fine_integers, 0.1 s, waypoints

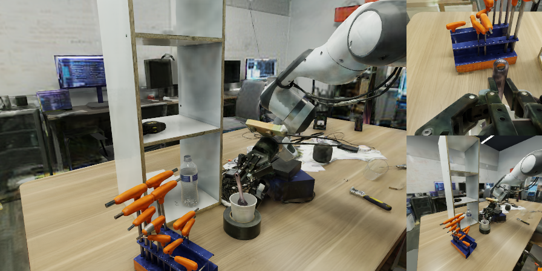R 584 -56 191, -8 87 -49, 100 8 -3, 16. Camera 90 445 543, 78 -56 -29, -59 -81 0
58385,-5561,19144,-15120,-16126,-8498,1624

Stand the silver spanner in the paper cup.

58934,-5823,15940,-15107,-16528,-8527,2
